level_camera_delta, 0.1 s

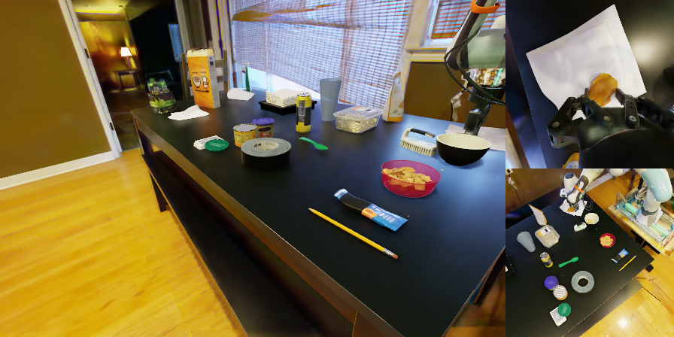R 698 320 764, 0 100 1, -78 1 -63, 66. Camera 330, -3 45 89, 100 7 0

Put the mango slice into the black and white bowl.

R496477494499500500460
